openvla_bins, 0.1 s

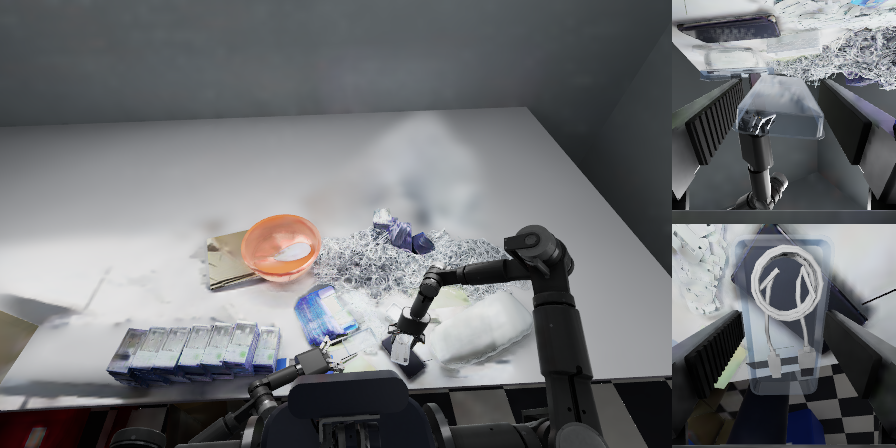R 235 426 1221, -11 72 69, 96 25 -11, 61. L 48 426 1190, 85 -20 49, -48 -68 55, 58. Camera 1280, -1 -67 -74

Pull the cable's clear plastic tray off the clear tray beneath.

128 129 129 129 124 124 172 128 125 128 125 130 124 144
